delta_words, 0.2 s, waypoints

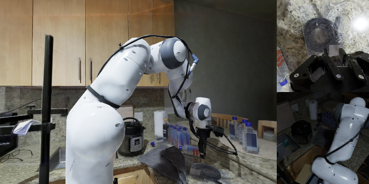R 384 363 683, 0 100 0, -63 0 -77, 34. Camera 480, 0 -4 100, 100 2 0

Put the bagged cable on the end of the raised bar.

R right 1 down 7 near 2 open 27
